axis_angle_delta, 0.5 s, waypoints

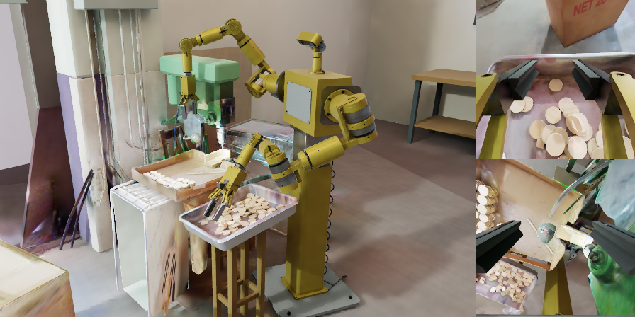R 441 -453 905, -1 -2 -100, -69 -72 2, 91. L 519 206 656, 62 27 -74, 29 -95 -11, 51. Camera 926 1687 1468, -31 -89 -34, -94 33 0

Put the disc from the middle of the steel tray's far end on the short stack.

right position: -0.1 -0.2 0.0; rotation: -0.37 0.86 0.35 0.1
left position: -0.1 0.6 -8.1; rotation: 0.70 0.50 0.51 0.1; gripper: 5.3
